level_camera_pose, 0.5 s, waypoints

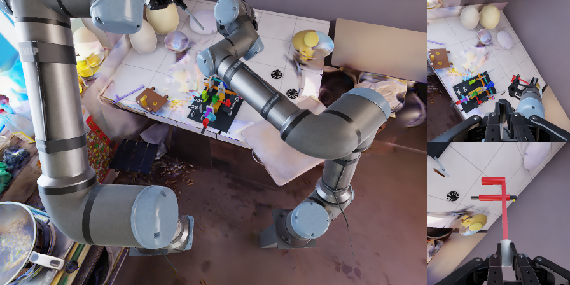R 146 600 897, 39 56 74, -47 -57 68, 17. L -104 354 611, 17 79 59, 73 -50 46, 13. Camera 1068, -2 89 47, 100 2 0
R537650474539556574453443568017 L474588403517579559573450546013

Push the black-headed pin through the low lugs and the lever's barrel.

R526654472540554574449446567000 L474589403517579559573450546000
